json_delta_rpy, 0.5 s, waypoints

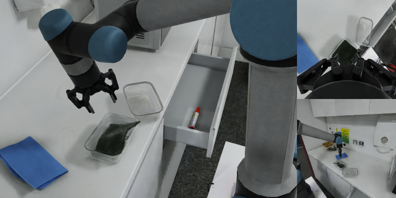R 488 -3 166, -17 -26 -95, -69 -66 30, 58. Camera 79 621 786, 30 -71 -64, -92 -39 0

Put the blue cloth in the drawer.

{"arm": {"position": {"x": 85.8, "y": 179.9, "z": 5.2}, "rotation": {"roll": -3.8, "pitch": 7.1, "yaw": 17.5}, "grip": 0.69}}
